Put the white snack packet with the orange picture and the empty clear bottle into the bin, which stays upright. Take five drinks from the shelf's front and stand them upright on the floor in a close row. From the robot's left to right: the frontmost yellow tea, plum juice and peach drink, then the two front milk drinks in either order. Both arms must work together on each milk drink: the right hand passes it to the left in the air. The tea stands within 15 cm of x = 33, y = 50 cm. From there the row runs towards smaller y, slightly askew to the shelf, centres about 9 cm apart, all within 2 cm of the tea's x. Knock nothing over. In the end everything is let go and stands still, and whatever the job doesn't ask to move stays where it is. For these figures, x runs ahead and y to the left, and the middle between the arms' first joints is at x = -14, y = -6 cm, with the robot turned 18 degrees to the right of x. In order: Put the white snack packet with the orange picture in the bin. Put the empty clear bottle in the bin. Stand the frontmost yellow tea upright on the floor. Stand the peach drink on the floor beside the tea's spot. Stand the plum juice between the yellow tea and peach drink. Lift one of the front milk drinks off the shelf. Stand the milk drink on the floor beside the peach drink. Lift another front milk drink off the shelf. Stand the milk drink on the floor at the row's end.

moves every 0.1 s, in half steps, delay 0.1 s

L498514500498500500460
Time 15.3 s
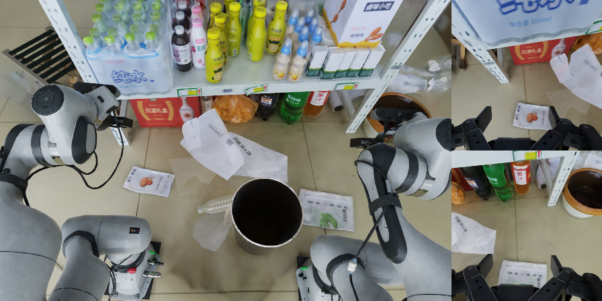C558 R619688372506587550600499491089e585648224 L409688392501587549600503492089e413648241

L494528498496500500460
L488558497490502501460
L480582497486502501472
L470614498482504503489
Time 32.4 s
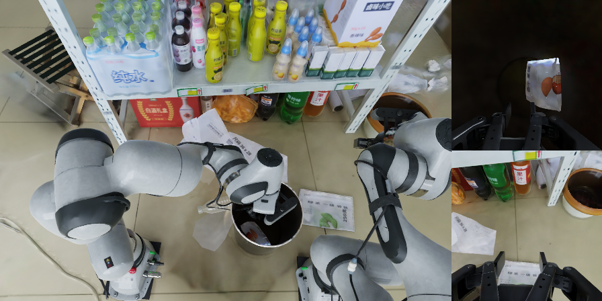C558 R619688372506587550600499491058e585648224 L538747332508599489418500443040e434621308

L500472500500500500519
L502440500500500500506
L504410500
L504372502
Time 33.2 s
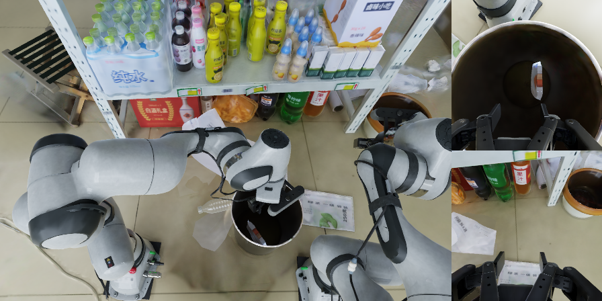C558 R619688372505587550600499491058e586648224 L537721333508599488418500443066e423620303

R411506514498468500500 L439380566491474487500
R372508517498456500500 L411418594483462481500
R346512519496448500500 L392442605478454474500
R326514522496440500500 L376456605478450468500
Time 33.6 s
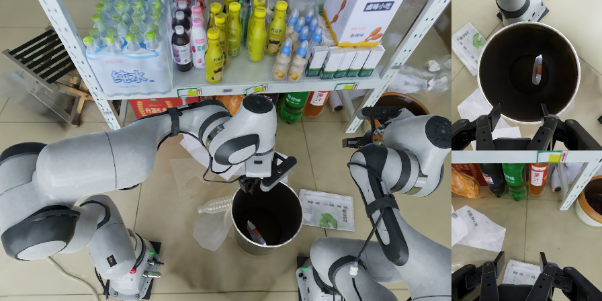C558 R607688375498587550600498507058e592647224 L527703344514598488427502432066e412620297

R316514523496434500500 L368458601480448465500
R311512529496432500500 L367452589483446463500
R309508532496432500500 L372446583487444461500
R309508532494432500500 L378442573491442459500
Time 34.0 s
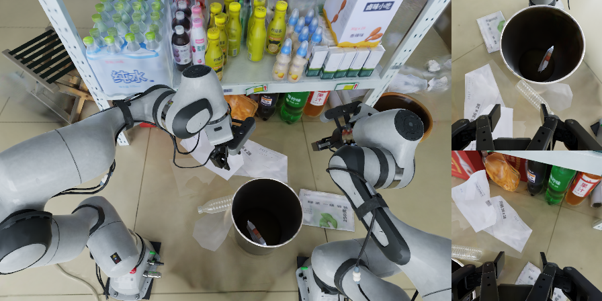C558 R580691377484588545592497539058e604643229 L506696363530594486450503413066e399622290

R309510532492432497500 L383440568495440460500
R309520528490432495500 L387440560497438460500
R308530524489432491500 L392438552499436460500
R310542514487432489500 L395436545503436460500
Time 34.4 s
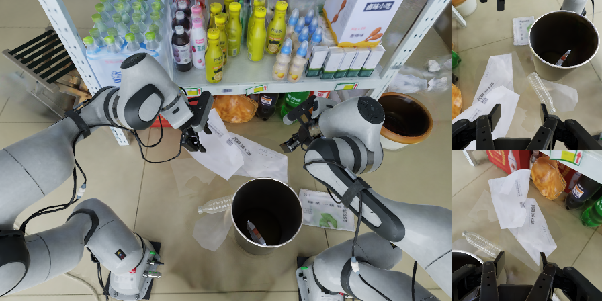C558 R553694379471589534573497568058e611633244 L485688375547588497479507402066e388629277

R313552507485434487500 L397432539505436460500
R318564497483436483500 L400430531507436460500
R322572489483438481500 L402430527509436461500
R329584478482442477500 L402430525511436461500
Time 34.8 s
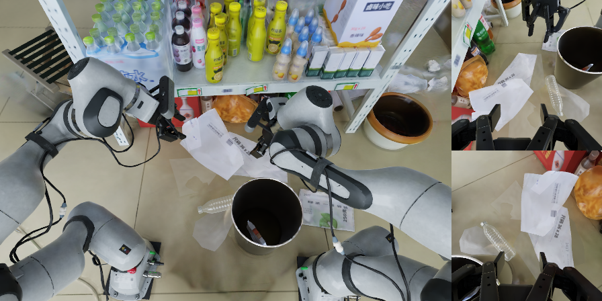C558 R526703378470594518546498589058e607623265 L467679383557580517513511402066e385638261

R336592466480444474500 L400430525511436463500
R349602457478446470500 L398430527511436463500
R359608452476448466500 L398428527513436463500
R373614449479450462500 L398428529513436463500
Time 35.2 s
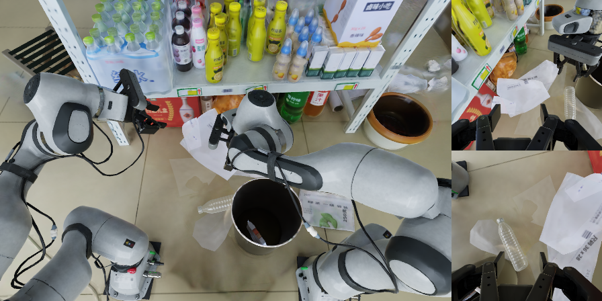C558 R503718371480598502520503598058e593620285 L450670387557571541547512412066e389649246

R377618447479452460500 L396428529513436463500
R385614450481454461500 L400432529513440465500
R391610452483460461500 L406434527512442467500
R405594461486468467500 L420442524512452469500
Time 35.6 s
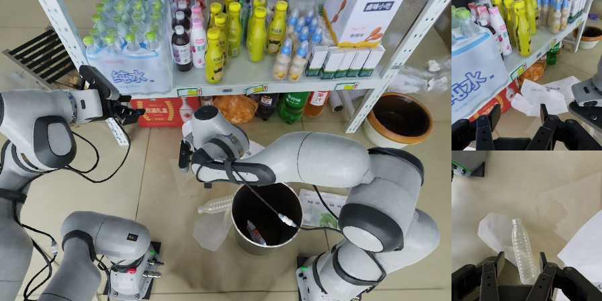C558 R485737360501599489496511599058e575624302 L433661392549561562574509433066e398657236

R418578470488474471500 L434450521510458473500
R439554482492480477500 L455460517510468479500
R457534491495486482500 L469468514507476482500
R474512500499492488500 L487476509507486484500
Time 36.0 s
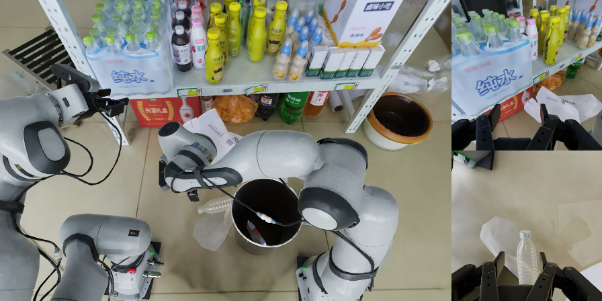C558 R474751354516597483483520597058e559633314 L421655395539554574587504451066e405659233

R488496505501496492500 L498482506505494486500
R496488506 L504486504505498488500
R502486506 L506486504505500490500
R502488504 L506486504505500490500
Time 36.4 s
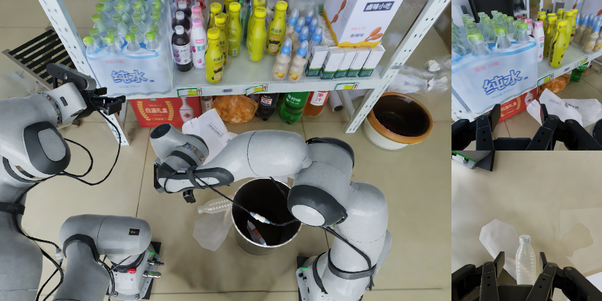C558 R471752354519597482482522596058e555637316 L420654395537553576589503455066e407659233

R504492502 L506486504505500490500
R502494502 L506488502505500492500
L504492500502500494500
L504496500
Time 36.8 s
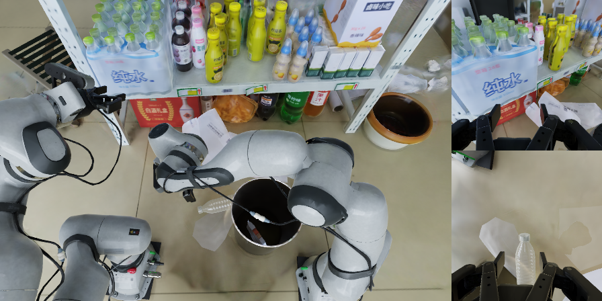C558 R471751354520596483481521596058e555637316 L420653396538551577589500455066e407659233

L502498498
hold
hold
hold
hold
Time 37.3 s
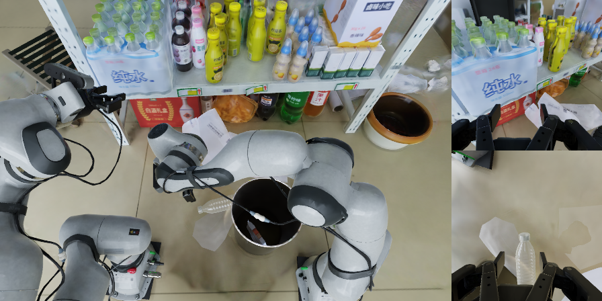C558 R471751354521596483482521596058e555637316 L420652396539550577590500455066e407659233

R502512498
R504522496
R509542493500496502500
R513558489
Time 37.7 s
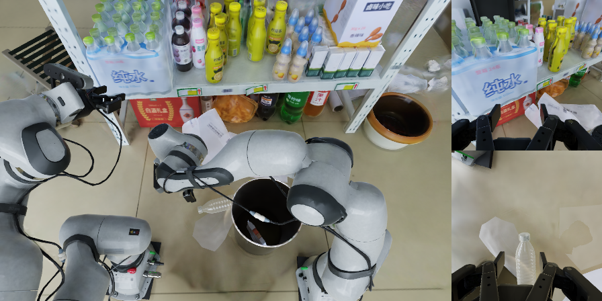C558 R472752354521596483482521596058e555637317 L420652396539550577590500455066e407660233

R517582483502494502500
R526598480502492502500
R528604478502492502500
R530602478502494504500
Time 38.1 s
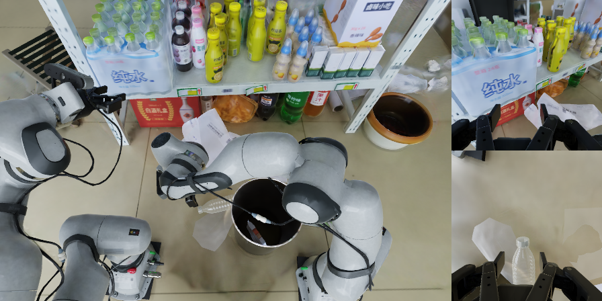C558 R473763352522596483480521596058e553639319 L420652396539550577589499455066e407660233

R528590480502496504500
R525578484
R523556488
R521542493
